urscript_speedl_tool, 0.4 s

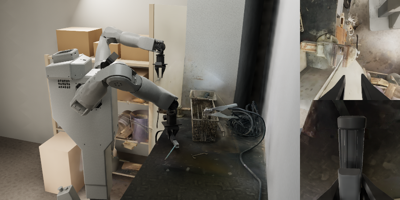R 124 801 1569, 1 100 0, 97 -1 25, 27. L 72 578 2080, -1 98 -22, -99 2 16, 23. Base. Head 0 42. Camera 868, 0 34 94, 100 0 0

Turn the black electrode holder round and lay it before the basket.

speedl(in_tool([0.014, -0.003, -0.093, 0.01, 0.03, -0.46]), a=5) # right
rq_move(255) # right
speedl(in_tool([0.000, 0.000, 0.000, 0.00, 0.00, 0.00]), a=5) # left
rq_move(186) # left
set_base([0.000, 0.000, 0.000])
set_head([0.00, 0.00])
